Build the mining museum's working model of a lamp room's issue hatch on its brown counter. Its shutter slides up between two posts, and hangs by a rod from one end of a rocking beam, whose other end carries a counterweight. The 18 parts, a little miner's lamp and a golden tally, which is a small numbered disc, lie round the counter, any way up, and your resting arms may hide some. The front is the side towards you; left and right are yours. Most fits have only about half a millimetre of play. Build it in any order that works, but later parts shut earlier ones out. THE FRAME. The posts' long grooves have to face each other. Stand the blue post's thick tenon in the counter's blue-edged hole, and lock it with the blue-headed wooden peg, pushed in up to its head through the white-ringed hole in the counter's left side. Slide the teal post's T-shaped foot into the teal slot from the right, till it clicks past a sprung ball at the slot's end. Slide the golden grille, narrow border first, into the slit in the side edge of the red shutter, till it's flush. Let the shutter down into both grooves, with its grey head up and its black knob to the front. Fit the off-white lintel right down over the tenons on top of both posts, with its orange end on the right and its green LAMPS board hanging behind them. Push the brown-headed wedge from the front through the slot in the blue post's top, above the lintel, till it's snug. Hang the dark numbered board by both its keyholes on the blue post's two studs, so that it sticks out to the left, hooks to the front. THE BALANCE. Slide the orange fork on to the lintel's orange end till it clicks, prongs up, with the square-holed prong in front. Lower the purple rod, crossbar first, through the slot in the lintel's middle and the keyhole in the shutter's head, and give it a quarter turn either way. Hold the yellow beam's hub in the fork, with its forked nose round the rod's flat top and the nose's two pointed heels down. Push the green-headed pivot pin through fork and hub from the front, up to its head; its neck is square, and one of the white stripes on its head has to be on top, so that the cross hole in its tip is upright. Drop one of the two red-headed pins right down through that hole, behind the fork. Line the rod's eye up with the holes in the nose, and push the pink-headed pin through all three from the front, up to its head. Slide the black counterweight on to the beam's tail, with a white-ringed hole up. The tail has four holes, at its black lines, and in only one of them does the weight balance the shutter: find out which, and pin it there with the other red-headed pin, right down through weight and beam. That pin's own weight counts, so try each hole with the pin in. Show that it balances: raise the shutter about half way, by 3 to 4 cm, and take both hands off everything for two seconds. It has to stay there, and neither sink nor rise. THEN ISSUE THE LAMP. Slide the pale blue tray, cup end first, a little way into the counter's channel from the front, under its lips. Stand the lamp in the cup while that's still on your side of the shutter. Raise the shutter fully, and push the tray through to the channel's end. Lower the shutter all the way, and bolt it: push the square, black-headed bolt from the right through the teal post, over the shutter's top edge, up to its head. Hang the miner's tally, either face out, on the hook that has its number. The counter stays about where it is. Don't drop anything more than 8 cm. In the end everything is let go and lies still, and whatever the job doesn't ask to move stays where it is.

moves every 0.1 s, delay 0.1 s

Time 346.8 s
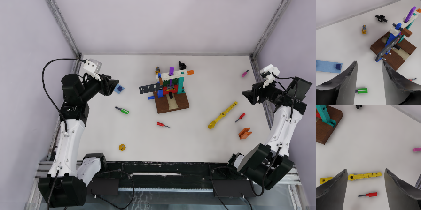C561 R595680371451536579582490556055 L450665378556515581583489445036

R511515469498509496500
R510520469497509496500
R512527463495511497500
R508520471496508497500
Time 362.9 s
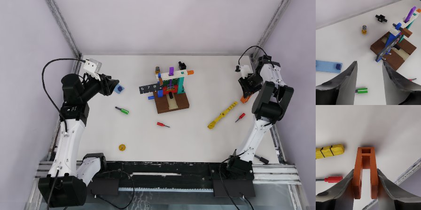C561 R617731396487597520587501550030 L450665378556515581583489445036

R498502505502500502490
R498503503
R497503502
R497502502
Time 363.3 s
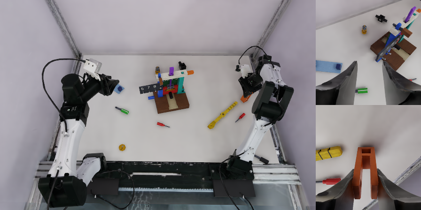C561 R618732397488597521586500550030 L450665378556515581583489445036

R498501502
R498501503
R498501503
R498500502
R498499502
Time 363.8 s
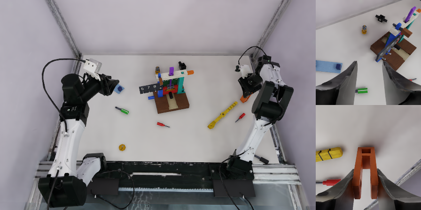C561 R617732397487597521586501550030 L450665378556515581583489445036

R499499502
R500499501
hold
hold
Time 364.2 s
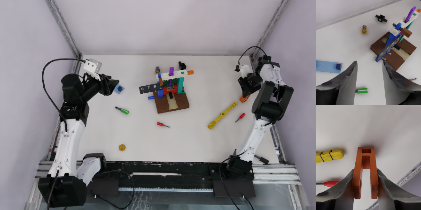C561 R617732398485597521586502550030 L450665378556515581583489445036

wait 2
R500500500500500500523
R499500500500500500523
R499500500500500500522
hold
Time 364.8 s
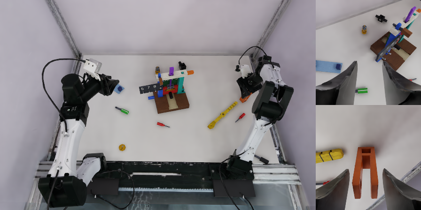C561 R617732398485597522586502550052 L450665378556515581583489445036

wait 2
R498492491497500501500
R498484483493500502500
R505465488497504499500
R513445498502508496500
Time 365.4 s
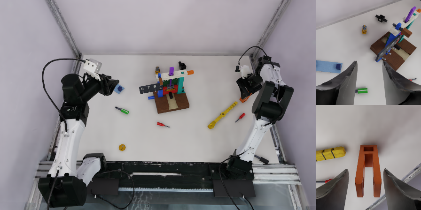C561 R616731395484597518586505550052 L450665378556515581583489445036

R511447504505515491500
R505456502506520488500
R497473494504524487500
R493485493504527487500
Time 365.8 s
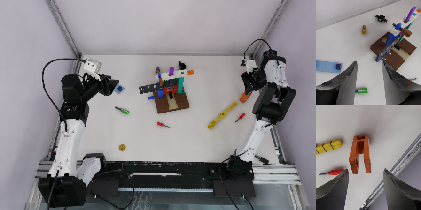C561 R619721396494597523593497537052 L450665378556515581583489445036

R491492496505528487500
R494495499508529487500
R497493501511530487500
R498491502513530486500
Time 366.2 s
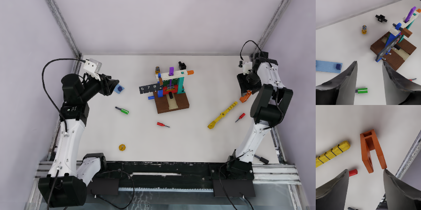C561 R615724394505597523598491518052 L450665378556515581583489445036

R497491503515530487500
R497491504516529487500
R498489504518529487500
R500487505520529488500
